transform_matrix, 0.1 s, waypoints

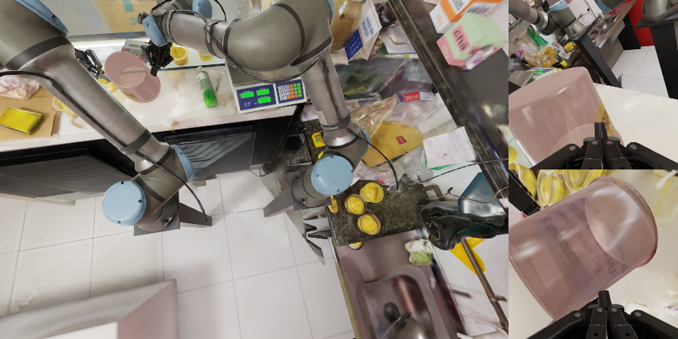R 530 264 130, -51 51 -69, 42 -55 -72, 0. L 514 435 128, -41 -77 -50, -57 64 -52, 0. Camera -116 4 751, 29 -12 -95, -15 -99 8
right matrix: 0.752 0.419 -0.509 0.530 0.656 -0.552 0.515 0.264 -0.065 -0.721 -0.690 0.130; gripper: 0.000
left matrix: -0.715 -0.567 -0.408 0.514 -0.069 0.638 -0.767 0.435 0.695 -0.521 -0.495 0.128; gripper: 0.000

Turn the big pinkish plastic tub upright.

right matrix: 0.755 0.439 -0.486 0.528 0.654 -0.546 0.523 0.267 -0.036 -0.714 -0.700 0.134
left matrix: -0.735 -0.549 -0.398 0.516 -0.064 0.641 -0.765 0.431 0.675 -0.537 -0.506 0.132
